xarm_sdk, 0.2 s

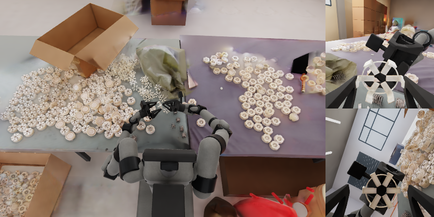R 493 22 184, 10 97 24, 40 18 -90, 77. L 474 67 180, 44 -89 13, -90 -43 6, 59. Camera -188 19 1233, 52 1 -85, 3 -100 0
right.set_servo_cartesian([493.2, 21.8, 184.2, -74.9, -21.5, -11.4])
right.set_gripper_position(723)
left.set_servo_cartesian([473.7, 67.5, 180.2, 26.0, -81.8, 90.0])
left.set_gripper_position(558)

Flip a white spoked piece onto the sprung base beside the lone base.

right.set_servo_cartesian([493.3, 21.8, 184.1, -75.0, -21.5, -11.4])
right.set_gripper_position(728)
left.set_servo_cartesian([473.6, 70.2, 184.0, 22.9, -79.3, 93.5])
left.set_gripper_position(504)
